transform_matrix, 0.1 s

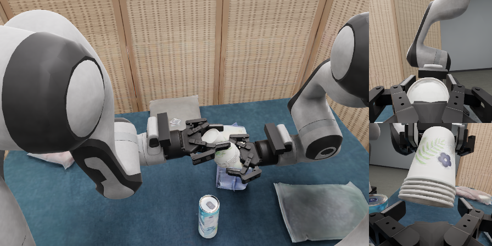R 414 -94 178, -3 100 -5, 99 4 13, 85. L 408 -88 275, 4 -99 10, -100 -5 -8, 51. Camera -90 30 771, 75 -3 -66, -7 -100 -3
right matrix: -0.130 0.991 -0.034 0.414 0.049 0.041 0.998 -0.094 0.990 0.128 -0.053 0.178; gripper: 0.085
left matrix: -0.087 -0.995 0.041 0.408 0.097 -0.049 -0.994 -0.088 0.991 -0.083 0.101 0.275; gripper: 0.051

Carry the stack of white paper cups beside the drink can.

right matrix: -0.129 0.992 -0.006 0.412 0.069 0.015 0.998 -0.085 0.989 0.128 -0.070 0.183
left matrix: -0.099 -0.993 0.065 0.409 0.125 -0.077 -0.989 -0.091 0.987 -0.090 0.131 0.275
